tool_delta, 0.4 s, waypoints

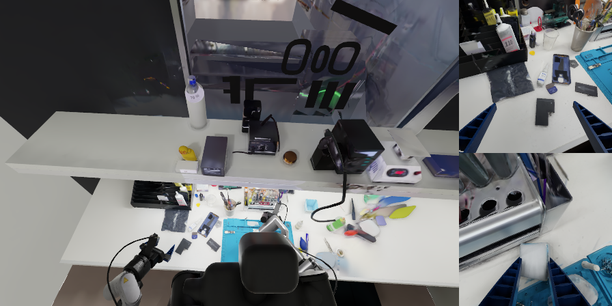R 302 1282 499, 26 81 53, 90 0 -43, 32. L -331 1074 278, 31 59 75, 93 -2 -37, 101. Camera 1303, 0 77 64, 100 -1 0

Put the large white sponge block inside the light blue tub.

R510506468500500500490
